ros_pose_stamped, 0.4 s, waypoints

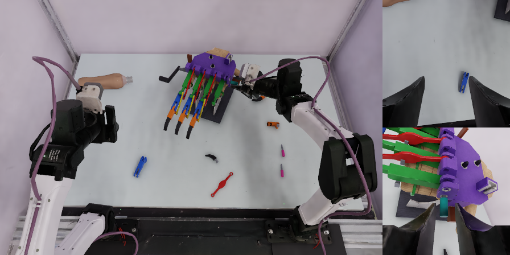R 437 -112 220, 47 85 -24, 81 -32 49, 25. L 242 284 268, 83 -10 -55, -11 -99 1, 62. Camera -174 18 958, 51 2 -86, 2 -100 -1
right_pose: {position: {x: 0.4368, y: -0.1117, z: 0.2205}, orientation: {x: -0.550, y: -0.562, z: -0.596, w: 0.162}}
right_gripper: {position: 0.0252}
left_pose: {position: {x: 0.2415, y: 0.2841, z: 0.2679}, orientation: {x: 0.880, y: -0.043, z: 0.472, w: 0.031}}
left_gripper: {position: 0.0618}

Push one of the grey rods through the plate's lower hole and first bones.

right_pose: {position: {x: 0.4366, y: -0.1110, z: 0.2204}, orientation: {x: -0.551, y: -0.562, z: -0.595, w: 0.162}}
right_gripper: {position: 0.0164}
left_pose: {position: {x: 0.2416, y: 0.2841, z: 0.2678}, orientation: {x: 0.880, y: -0.043, z: 0.472, w: 0.031}}
left_gripper: {position: 0.0626}
